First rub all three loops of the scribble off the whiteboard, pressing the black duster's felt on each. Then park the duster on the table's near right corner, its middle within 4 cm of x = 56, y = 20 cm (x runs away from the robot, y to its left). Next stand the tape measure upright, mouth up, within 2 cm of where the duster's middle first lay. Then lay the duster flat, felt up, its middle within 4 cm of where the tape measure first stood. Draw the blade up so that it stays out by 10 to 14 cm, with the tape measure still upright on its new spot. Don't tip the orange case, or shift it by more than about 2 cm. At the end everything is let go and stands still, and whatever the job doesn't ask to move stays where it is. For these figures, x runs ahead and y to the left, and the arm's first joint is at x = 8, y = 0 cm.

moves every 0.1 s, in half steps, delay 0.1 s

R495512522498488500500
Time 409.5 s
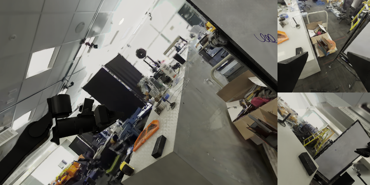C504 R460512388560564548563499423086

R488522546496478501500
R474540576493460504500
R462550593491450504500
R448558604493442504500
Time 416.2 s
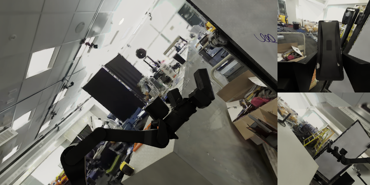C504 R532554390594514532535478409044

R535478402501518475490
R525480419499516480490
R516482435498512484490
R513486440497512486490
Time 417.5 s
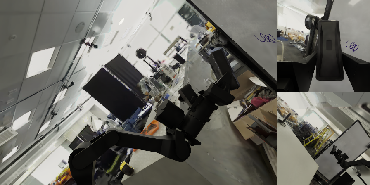C504 R543548365598490516512471405044

R583480477482500457490
R573488469478504450490
R559496462476506450490
R535504465480506459490
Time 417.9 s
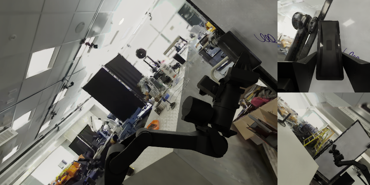C504 R558547359591464518501457410044

R520504473485504469490
R513502485492502483490
R512498491496502493490
R513496495
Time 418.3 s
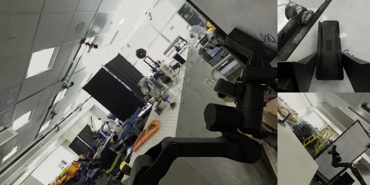C504 R563548354584450520490450414044

R515494493
R509498496
R503496497
hold
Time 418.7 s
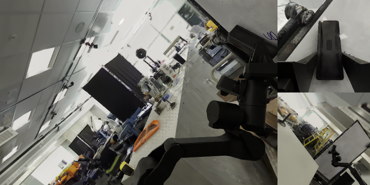C504 R565548354584449520490450414044

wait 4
R500494490
R498486480
R498484474
R500482471
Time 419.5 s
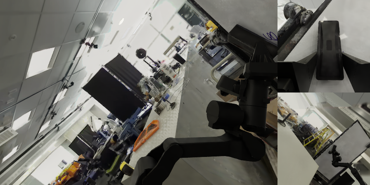C504 R564547352584449521490449414044

R500480471
R496484474
R497446460
R499454459
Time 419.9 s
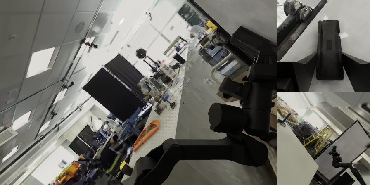C504 R564546349584450521491449414044

R498480474
R499490478
R498486474
R498484472
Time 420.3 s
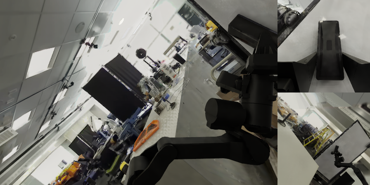C504 R563541343583449521490449414044

R497488476
R501488477
R502488481
R501486479
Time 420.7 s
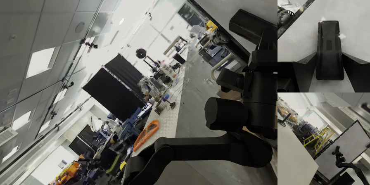C504 R563539339584449520490449414044

R499484476
R498486480
R498490484
R501492487
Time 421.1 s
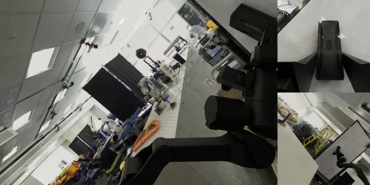C504 R563537336583449521490449414044

R501492487
R499492488
R497492488
R496490484
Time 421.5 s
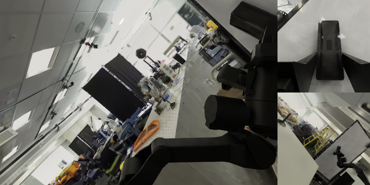C504 R563536334583449521490449414044

R497486476
R498488482
R500496492
hold
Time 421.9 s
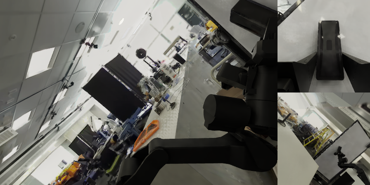C504 R562534331583449520490450414044

R499498496
R500500500
R500500500
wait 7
R502504508
R502508518
R503512522
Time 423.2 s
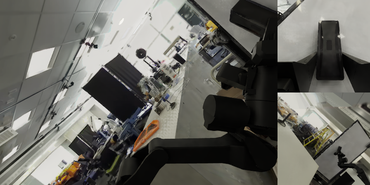C504 R562534332583449520490450414044

R504516526
R501514522
R503514524
R505514521
